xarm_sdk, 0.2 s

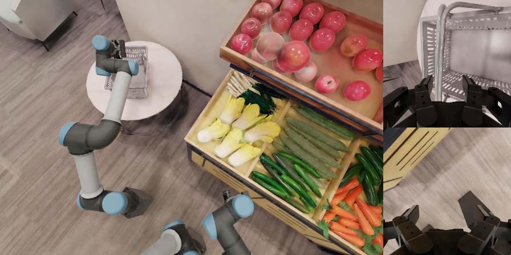R 321 -254 286, -4 0 -100, -67 -74 3, 85. L 720 795 347, 43 34 -84, -67 -50 -54, 47. Camera 243 -92 1298, 30 20 -93, 56 -83 0
right.set_servo_cartesian([321.0, -254.1, 286.5, 178.5, 1.9, -41.9])
right.set_gripper_position(850)
left.set_servo_cartesian([720.2, 795.1, 347.2, -147.0, 0.8, -52.6])
left.set_gripper_position(469)

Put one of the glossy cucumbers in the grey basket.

right.set_servo_cartesian([321.0, -254.0, 286.4, 178.5, 1.9, -41.9])
left.set_servo_cartesian([698.1, 769.4, 394.7, -142.0, 1.3, -50.0])
